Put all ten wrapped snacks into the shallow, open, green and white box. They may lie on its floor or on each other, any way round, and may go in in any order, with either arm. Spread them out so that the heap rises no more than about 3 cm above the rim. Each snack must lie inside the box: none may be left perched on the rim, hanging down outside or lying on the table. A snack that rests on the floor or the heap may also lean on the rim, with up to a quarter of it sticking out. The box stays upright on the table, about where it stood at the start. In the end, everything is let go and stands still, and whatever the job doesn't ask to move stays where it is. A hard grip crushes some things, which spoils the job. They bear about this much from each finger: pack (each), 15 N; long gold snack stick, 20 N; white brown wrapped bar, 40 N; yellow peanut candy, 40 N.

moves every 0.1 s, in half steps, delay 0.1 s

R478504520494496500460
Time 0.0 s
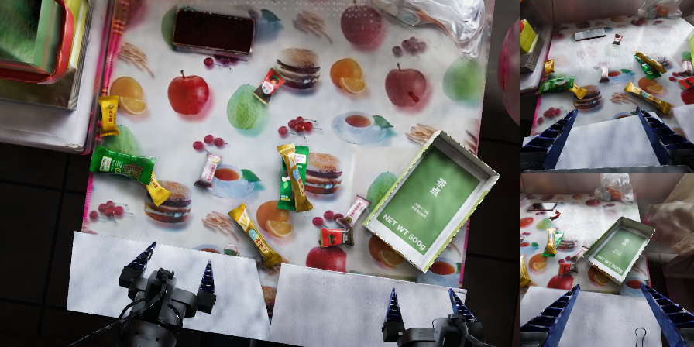C587 R573742208500561579600503497104e570675093 L463741227523560576595503469104e432674114

R457510539490494499460
R462500539494494500460
R462502536494494500472e508542540
R454508542490492499484e509554557
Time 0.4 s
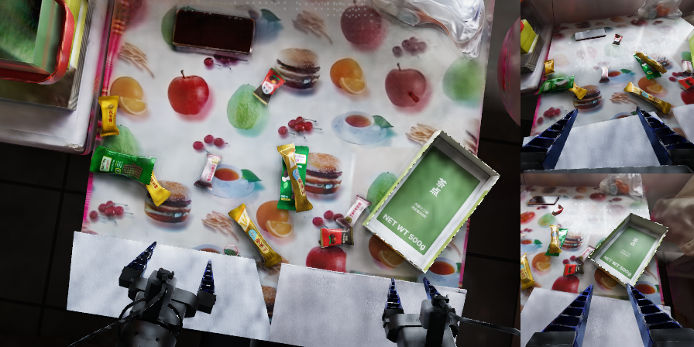C587 R566744214498567574600502500048e568684100 L463741227523560576595503469104e432674114

R443508552490490499495
R444506555490492499500
R443508552488490498500e513554587
R443508552490490499500e528548594
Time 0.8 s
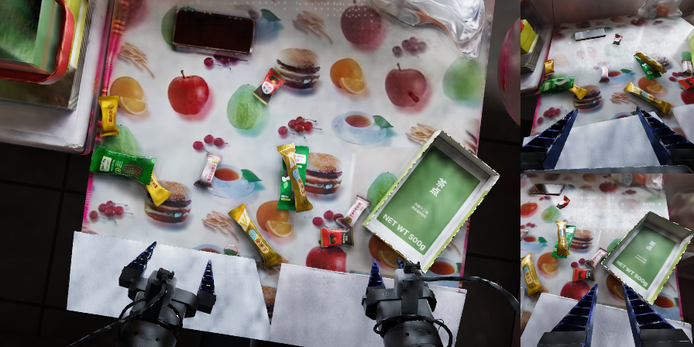C587 R554746224494573568600502506043e567694114 L463741227523560576595503469104e432674114

R446510551490490497500
R445510550488490498500
R443508552488490498500e506528602
R445510550488490498500e515520607
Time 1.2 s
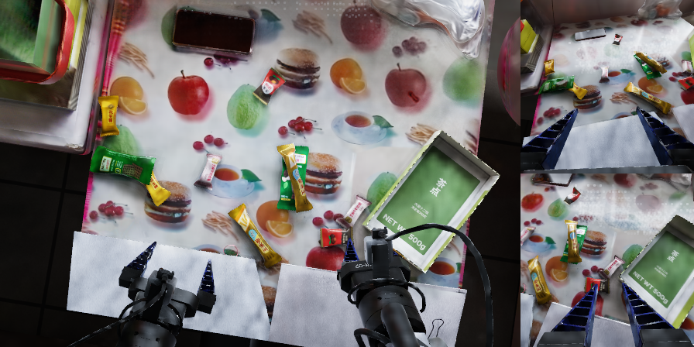C587 R544749233491579560599502512043e568702133 L463741227523560576595503469104e432674114

R446510551488488495500
R446510549487490497500
R443508549488490498500e494498600
R448510550488492495500e502490603
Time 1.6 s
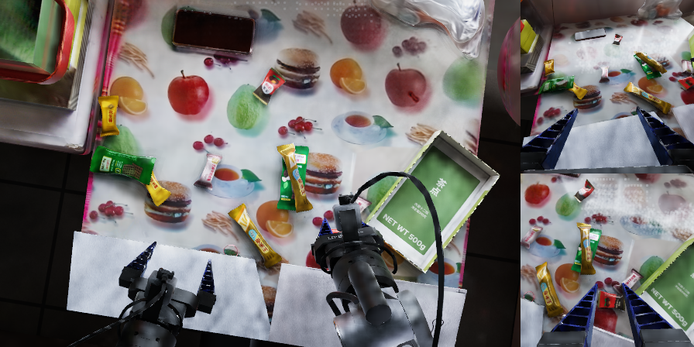C587 R532751243488584552598502519043e566703152 L463741227523560576595503469104e432674114

R456510546490490494500
R467506530494494498500
R478506523494496498500e507486553
R478506523494496498500e514482558
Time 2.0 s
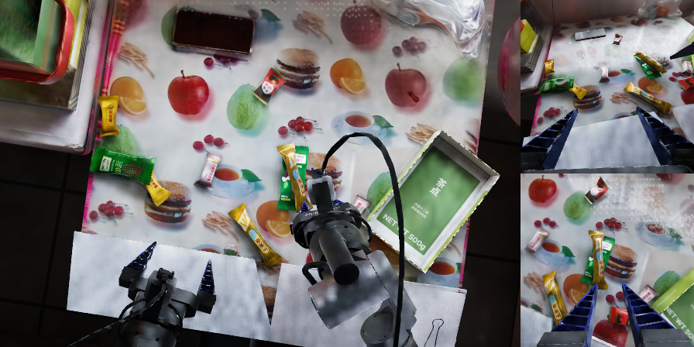C587 R525753250488588546597501523043e565701167 L463741227523560576595503469104e432674114

R479502524497496495500
R480504517
R483502514498498499500e511482540
R488502514497496500500e524480543
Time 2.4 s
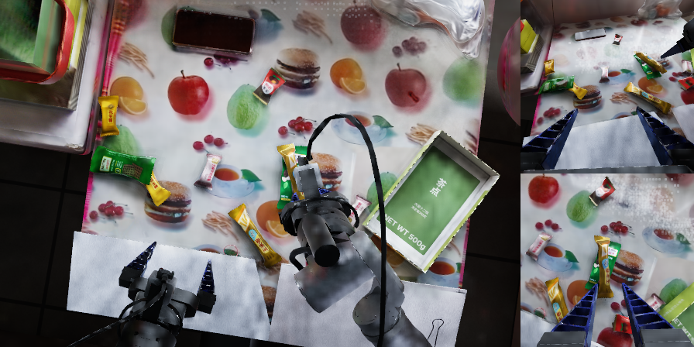C587 R520754253488589544597501524043e566698175 L463741227523560576595503469104e432674114

R496500515
R491502511498498499500
R489502507e511482530
R488500508e517478535
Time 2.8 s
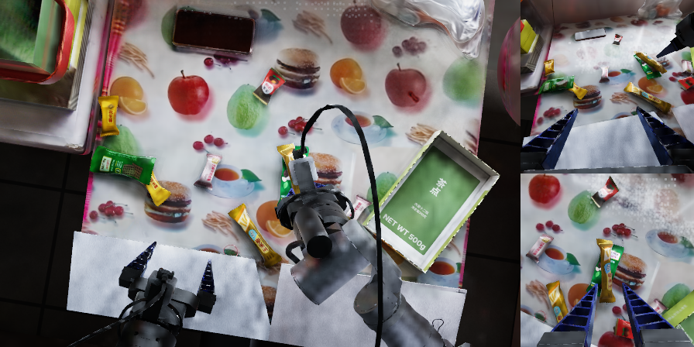C587 R518754255488590543597501526043e568696181 L463741227523560576595503469104e432674114

R497500510500498497500
R496500505
Re502494510
hold
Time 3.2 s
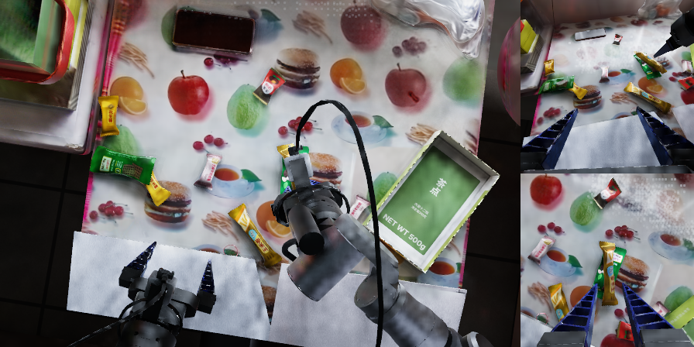C587 R518754256488590542596500527043e570693184 L463741227523560576595503469104e432674114

hold
hold
hold
R499524507
R500546513
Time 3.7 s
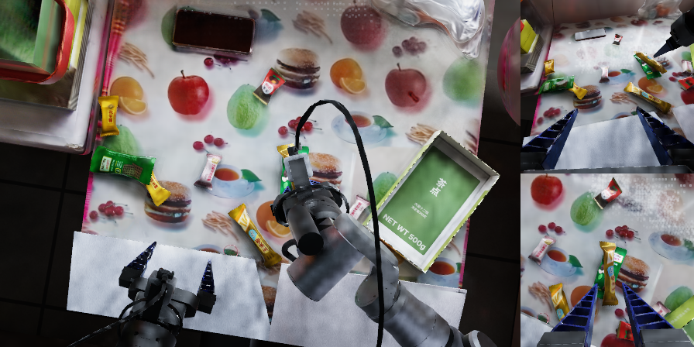C587 R518755257488590543596500527043e570693185 L463741227523560576595503469104e432674114

R501550508
R499542504e506488518
R499530502500498497495e513484522
R506518502501498496495
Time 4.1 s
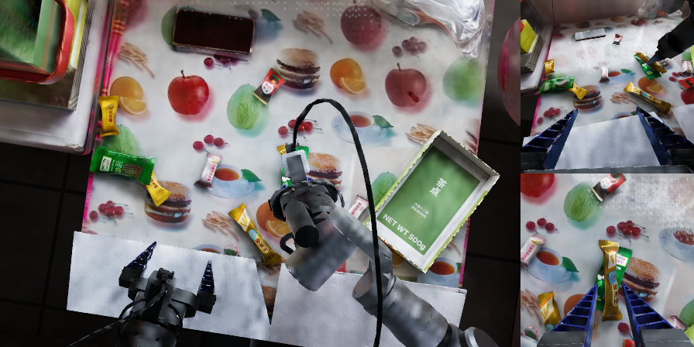C587 R518764259489590542596500527041e570692186 L463741227523560576595503469104e432674114

R500506500500500500492
R501502498500500500492
R501500498500500500492
R500500500500500500492
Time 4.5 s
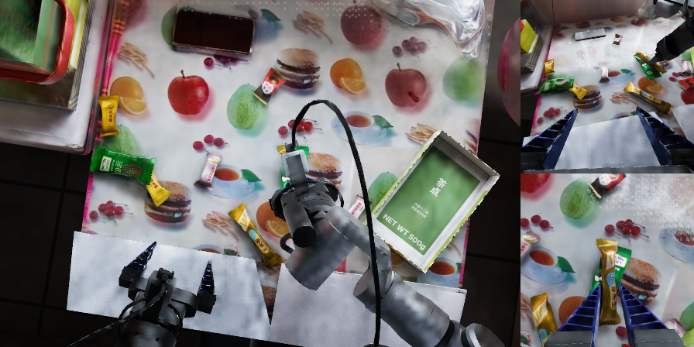C587 R518765259489590543596499527030e570691187 L463741227523560576595503469104e432674114

R498502499500500500492
R500502497500500500492
R498500499500500500492
R498500499500500500492
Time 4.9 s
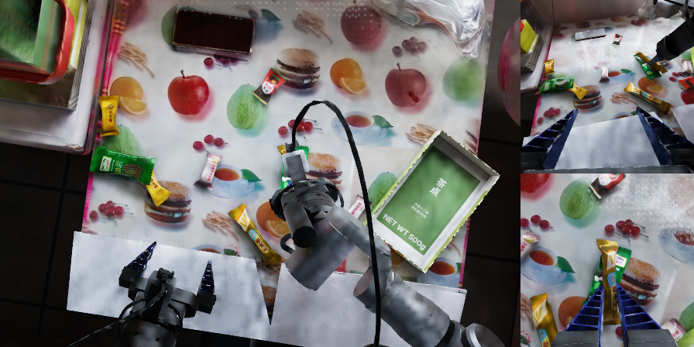C587 R518765259489590543596499527022e571691187 L463741227523560576595503469104e432674114

R500500500500500500495
R500500500500500500495
R500482500500500500506
R500464500
